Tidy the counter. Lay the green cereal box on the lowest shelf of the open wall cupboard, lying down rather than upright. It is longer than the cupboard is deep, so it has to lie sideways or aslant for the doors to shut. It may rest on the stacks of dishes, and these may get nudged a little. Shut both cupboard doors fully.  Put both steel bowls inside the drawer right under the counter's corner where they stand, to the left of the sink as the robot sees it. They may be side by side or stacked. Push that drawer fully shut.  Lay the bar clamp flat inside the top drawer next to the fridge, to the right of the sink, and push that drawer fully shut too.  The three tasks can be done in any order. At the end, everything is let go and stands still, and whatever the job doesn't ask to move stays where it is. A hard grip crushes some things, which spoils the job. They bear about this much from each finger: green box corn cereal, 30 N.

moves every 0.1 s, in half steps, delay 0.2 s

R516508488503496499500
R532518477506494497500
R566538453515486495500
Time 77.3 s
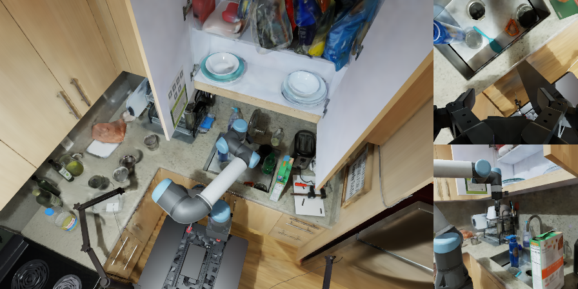C557 R526831441496600498551500414085

R597558431521480491500
R622576413528474488500
R639590400530470485500
R645598392532466481500
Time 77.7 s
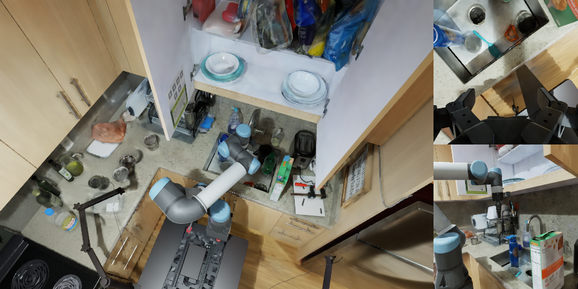C557 R533834437498600503555504417085

R648604387533466480500
R649606383532466477500
R646606379533468475500
R644606378533470471500
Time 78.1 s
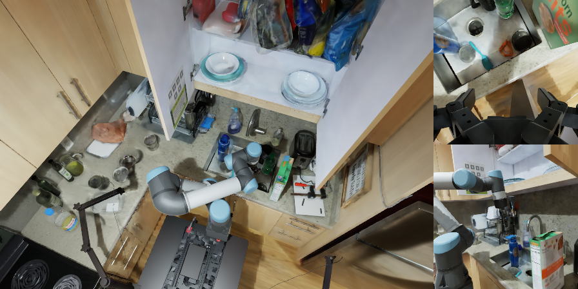C557 R551845425504599516566510426085

R642604374535472467500
R646602379542468460500
R648602384546466453500
R642590414551462448500
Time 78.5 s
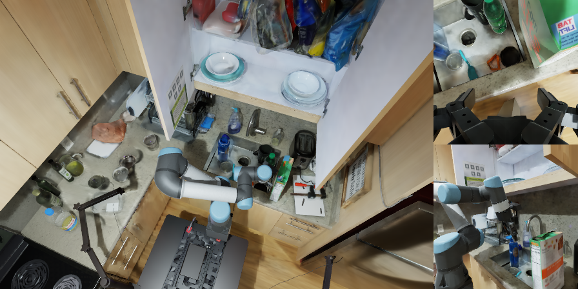C557 R569857410511594531576512437085

R635580442553460445500
R607562474546466453500
R583546497539472460500
R553530505527482474500
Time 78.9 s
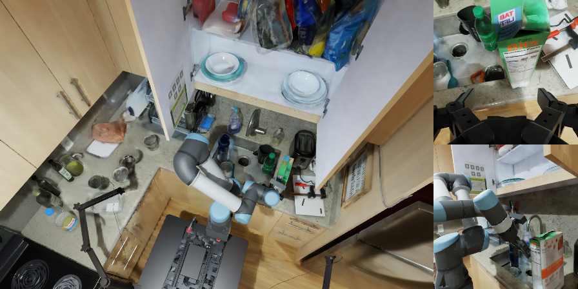C557 R586868399522583552587507452085

R530520508516488484500
R515512506509494492500
R504508505505496496500
R500506504
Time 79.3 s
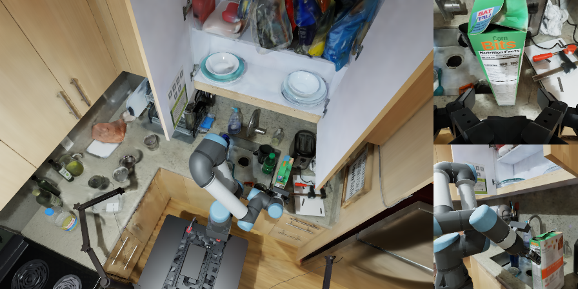C557 R595872399527572564592500460085

R498504503
R496504502
R497502501
hold
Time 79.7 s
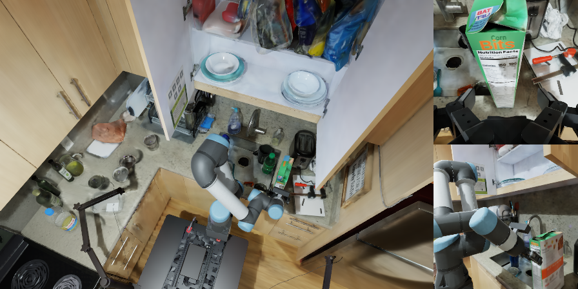C557 R595872399528571565592499462085

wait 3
R502502517
R506506534
R513522554499502502500
R518538568
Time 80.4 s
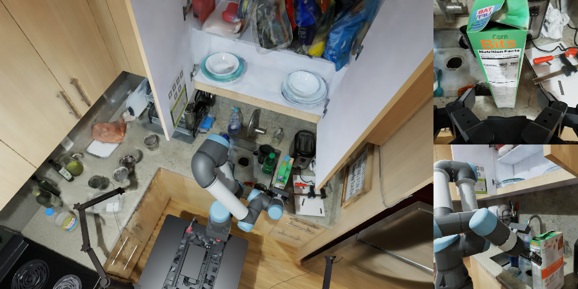C557 R595873400527571565592500462085

R520546569
R520552565
R517546554
R515542546
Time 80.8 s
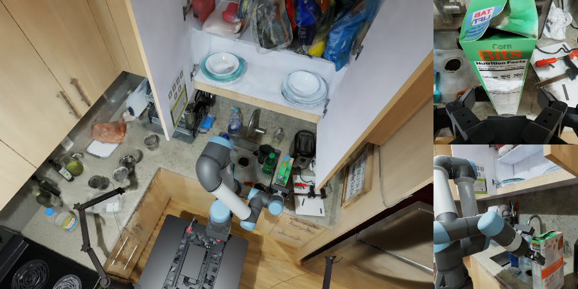C557 R597876407527571565592500461085

R510528531
R506518522
R502510513500500500467
R500506507500500500467
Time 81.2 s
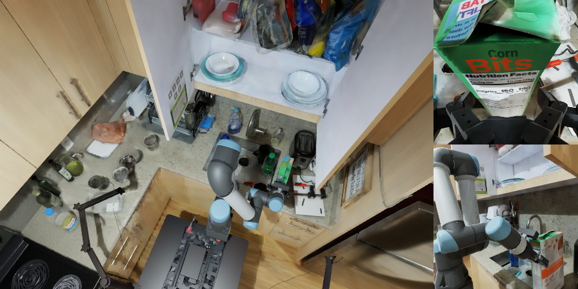C557 R599881412527571565592500461085

R501504503500500500467
hold
R502502501500500500479
R500500500500500500493
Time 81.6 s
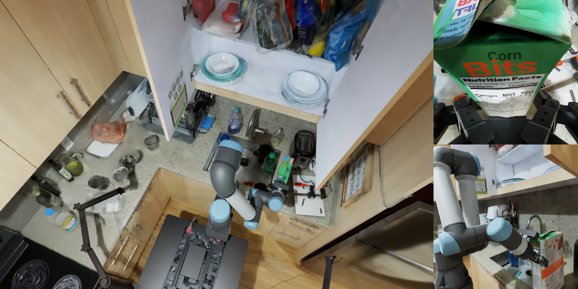C557 R599882413528571565592500461065

hold
hold
hold
hold
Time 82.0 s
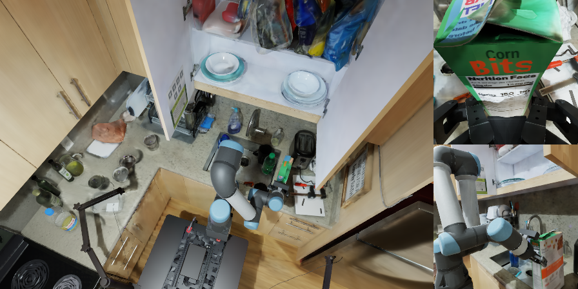C557 R599882413528571565592500461052

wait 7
R500478500
R503454499
R507404500498500496500
R511358497497500494500
R513320501489500482500
R512294503485500473500
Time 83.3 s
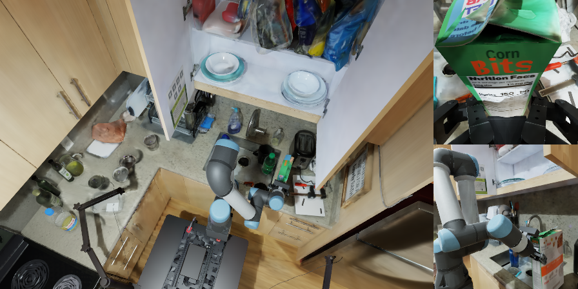C557 R599877413528571565592500461052

R507280508479500460500
R501272514473502450500
R487270523470502441500
R475270532467504433500
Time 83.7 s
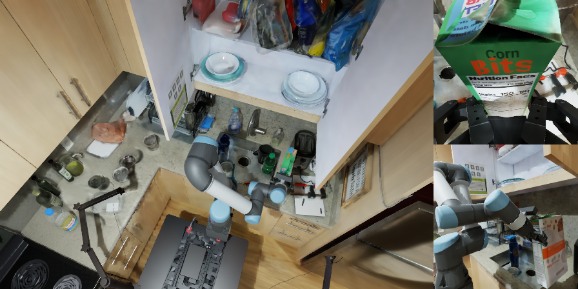C557 R601855414534571561591489461052

R456274539467502430500
R442278548468502428500
R423284553469502429500
R410290556471500430500
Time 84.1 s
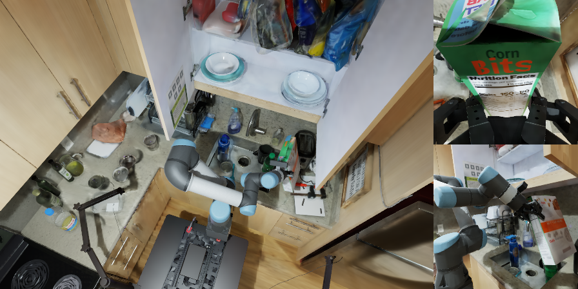C557 R599829417553568551585462463052

R393298561473500436500
R381304563473498438500
R370310561476498442500
R362314559476496445500
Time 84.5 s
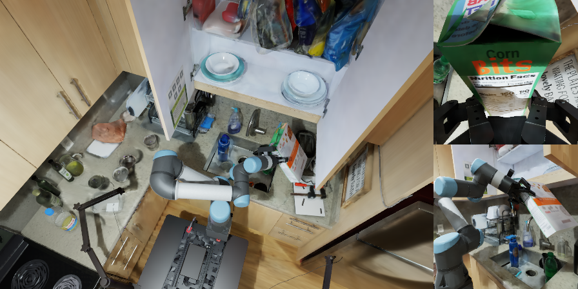C557 R589805424570557543571436470052

R358316559478494446500
R356316558480492447500
R358316559483490449500
R358318561485486450500
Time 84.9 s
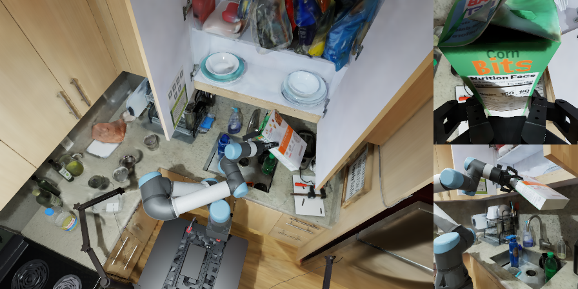C557 R573785432581545539555419480052

R362320568488484449500
R362322575490482450500
R362330587492480454500
R362336596493478457500
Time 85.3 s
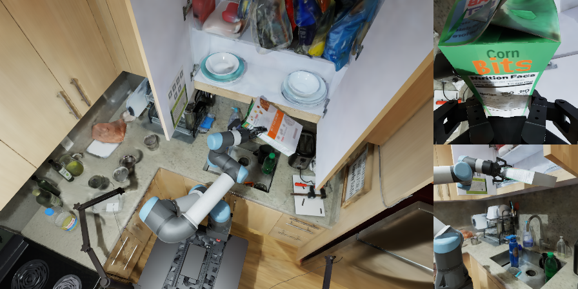C557 R557764440586530541537408489052

R368354604494478462500
R372370609496480467500
R396400597496482475500
R414424582498486480500
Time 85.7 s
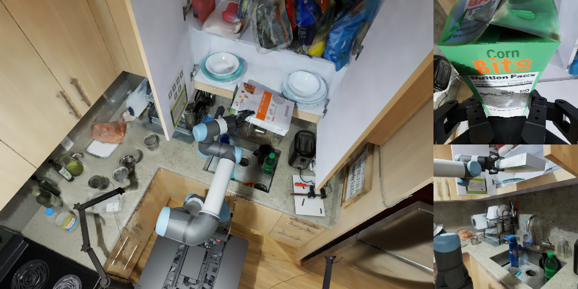C557 R541745452586516548520402495052

R442450557498490487500
R465468533500494493500
R481480517
R493486505
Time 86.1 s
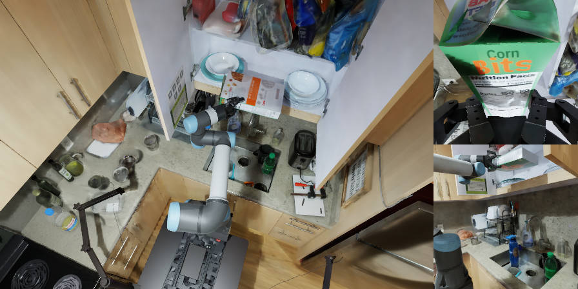C557 R530736463584509553512401498052

R497488501
R499490497
R500492496
R500494496
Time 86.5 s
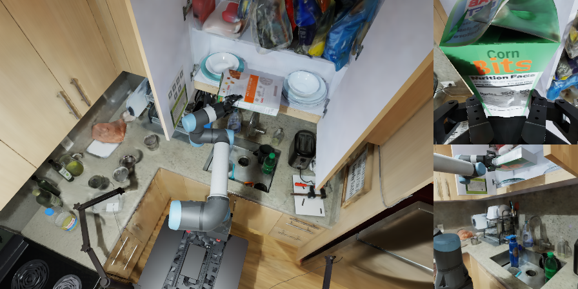C557 R528734464584508554511401498052

hold
hold
hold
hold
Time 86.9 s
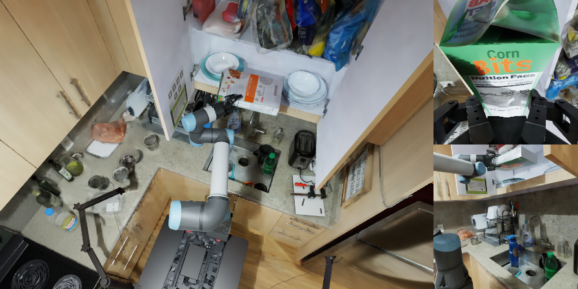C557 R528733464584508554511401498052

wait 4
R508504523500502500500
R513504545500504500500
R527504589500508500500
R539502629500512500500
R551504663501514498500
R560506685501516498500
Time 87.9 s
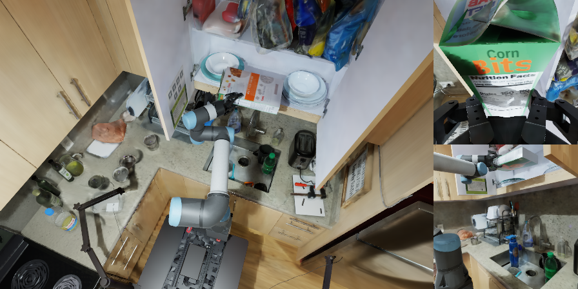C557 R530733468584508553511401498052

R566510698501514498500
R570512702500514500500
R571516701500512500500
R572518696500510500500
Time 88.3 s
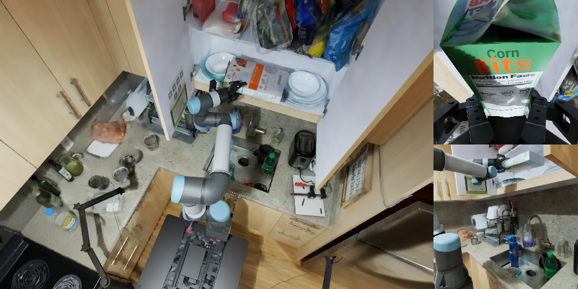C557 R536734489587507548510401497052

R561528662500508500500
R550538630
R533546586
R522550554
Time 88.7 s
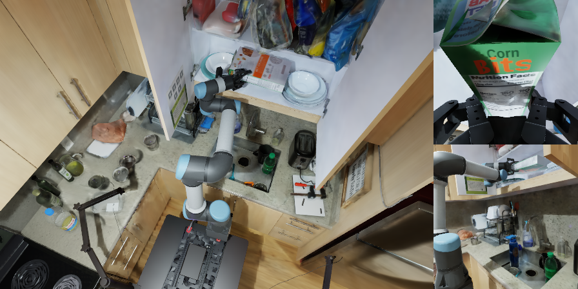C557 R544736512589507544510401497052

R513538530
R507528516
R504518509500500500534
R501512505500500500534
